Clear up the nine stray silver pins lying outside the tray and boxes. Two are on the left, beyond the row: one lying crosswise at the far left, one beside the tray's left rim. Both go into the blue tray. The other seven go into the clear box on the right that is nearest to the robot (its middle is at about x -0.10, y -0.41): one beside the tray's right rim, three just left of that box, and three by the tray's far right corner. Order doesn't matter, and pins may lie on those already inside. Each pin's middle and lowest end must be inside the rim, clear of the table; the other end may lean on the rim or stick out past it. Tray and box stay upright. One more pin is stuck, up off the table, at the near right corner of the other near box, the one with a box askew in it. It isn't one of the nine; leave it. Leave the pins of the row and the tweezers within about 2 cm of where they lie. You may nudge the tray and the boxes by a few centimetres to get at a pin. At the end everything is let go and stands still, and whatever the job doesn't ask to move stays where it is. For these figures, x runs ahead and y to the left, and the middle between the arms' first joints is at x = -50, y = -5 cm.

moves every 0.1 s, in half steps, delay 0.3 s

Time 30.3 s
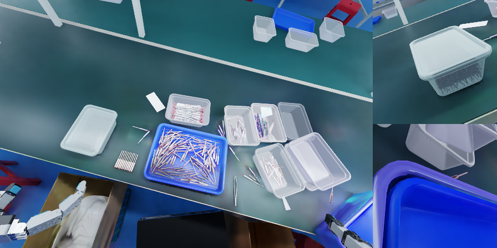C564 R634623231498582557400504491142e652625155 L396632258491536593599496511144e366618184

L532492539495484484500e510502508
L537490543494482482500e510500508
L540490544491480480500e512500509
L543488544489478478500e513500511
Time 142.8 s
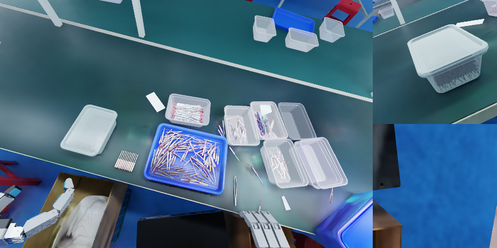C564 R562656207497599512442508419117e633622139 L394632254494535593600499506106e365617183

R567484562504500502491
R570498563503502501479
R570508563504502500484
R540506537
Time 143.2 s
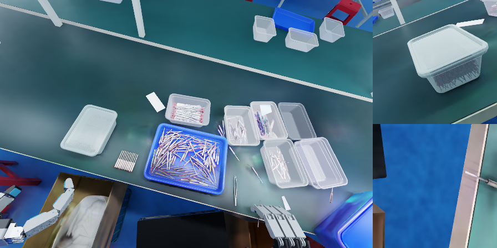C564 R574650218496599514442509419092e642622142 L394632254494535593600499506106e365617183

R512502509
hold
hold
hold
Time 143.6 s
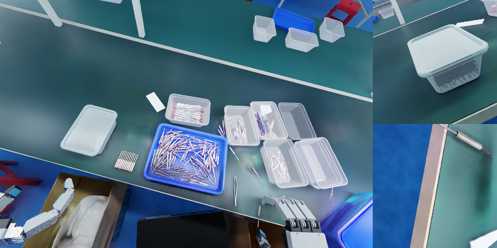C564 R582651226496599516441510420075e650622146 L394632254494535593600499506106e365617183

R500502500
R498504501
R498504501
R500504500
R500504500
R500506500
R500506500
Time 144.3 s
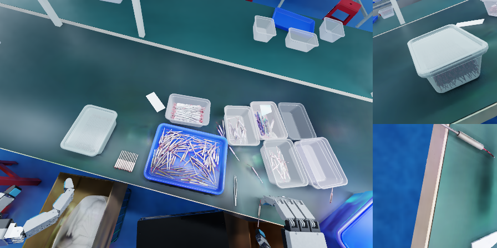C564 R582652226496599516441510420075e650622146 L394632254494535593600499506106e365617183

R500504500
R498504501
R498506501
R500506500
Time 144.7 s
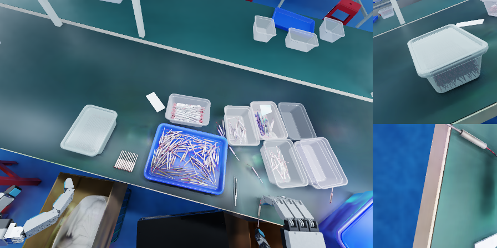C564 R582653226496599516441510420075e650622146 L394632254494535593600499506106e365617183

hold
R500502500
R499504498
R499506498
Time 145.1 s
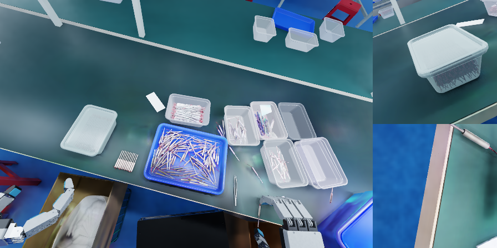C564 R582654226496599516441510420075e650622146 L394632254494535593600499506106e365617183

R500506500
R500504500
hold
R500504500
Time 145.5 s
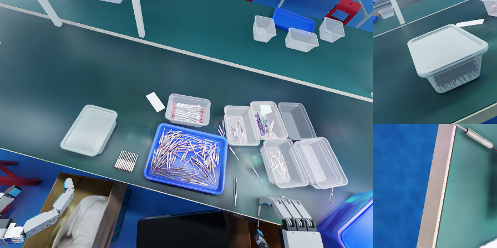C564 R582655226496599516441510420075e650623147 L394632254494535593600499506106e365617183

R500506500
R500504500
R498504501
R498504501
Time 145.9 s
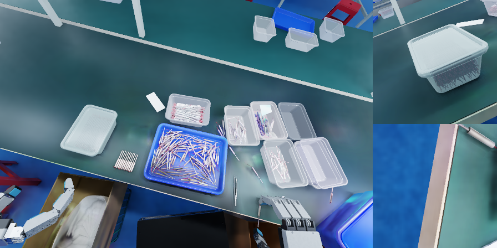C564 R582655226496599516441511420075e650623147 L394632254494535593600499506106e365617183

R500504500
R500504500
R500504500
R500504500
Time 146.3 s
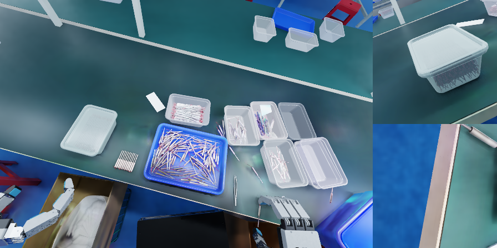C564 R582656226496599516441510420075e650623147 L394632254494535593600499506106e365617183

R500504500
R500506500
R500504500
R500500500
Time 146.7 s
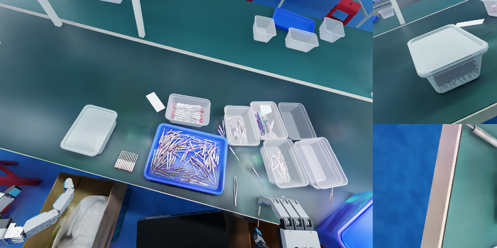C564 R582657226496599516441511420075e650623147 L394632254494535593600499506106e365617183

hold
R500498500
hold
R500500500500500500478
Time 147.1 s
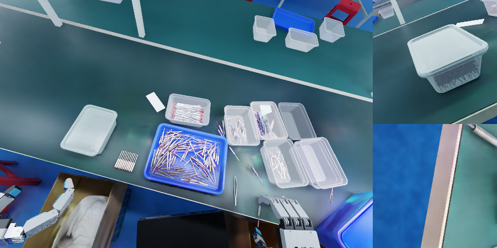C564 R582657226496599516441511420075e650623147 L394632254494535593600499506106e365617183

R500500500500500500478
R500502500500500500492
R500504500500500500494
hold
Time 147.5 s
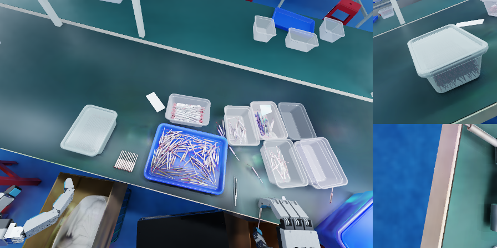C564 R582657226496599516441511420055e650623147 L394632254494535593600499506106e365617183

R502500499500500500507
R502494499
R500492500
R500484500
